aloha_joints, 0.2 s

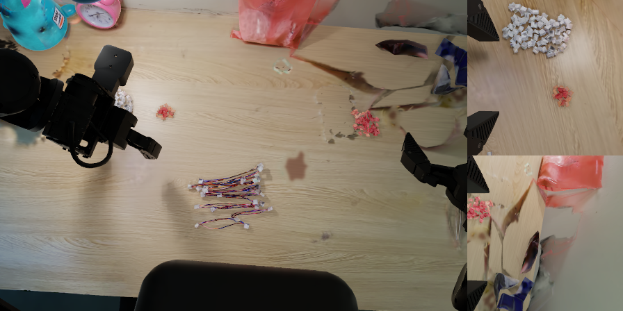R joints 27 -10 -35 -154 -4 69 44, 371 -349 137, 78 21 -60, 24 -97 -2, 108. L joints 66 119 47 -123 148 38 54, 315 206 60, 0 0 -100, -29 -96 0, 91. Camera 150 13 868, 19 -2 -98, 7 -100 3
[1.148, 2.084, 0.818, -2.155, 2.590, 0.665, 0.944, 0.85, 0.478, -0.168, -0.610, -2.691, -0.077, 1.200, 0.759, 1.00]

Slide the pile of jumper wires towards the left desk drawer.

[1.206, 2.292, 0.887, -2.170, 2.647, 0.583, 0.960, 0.87, 0.478, -0.168, -0.610, -2.691, -0.077, 1.200, 0.759, 1.00]
